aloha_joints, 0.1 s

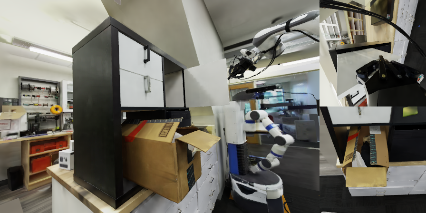R joints 46 -31 -85 -90 8 127 -139, 458 -525 585, 81 -3 -59, -58 6 -81, 1. Camera 367 522 356, 57 -82 6, -82 -57 -5
[0.799, -0.549, -1.487, -1.568, 0.145, 2.225, -2.428, 0.01]

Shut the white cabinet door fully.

[0.979, -0.543, -1.612, -1.467, 0.112, 2.239, -2.396, 0.00]
